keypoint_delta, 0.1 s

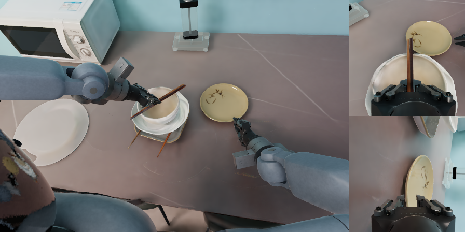R 142 815 482, -21 53 82, -14 -85 51, 25. L -137 702 523, 47 82 33, 58 0 -81, 13. Camera 858, -9 84 54, 99 11 0

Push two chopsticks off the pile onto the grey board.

R500500500500504498499496502 L499489499493499510508499489
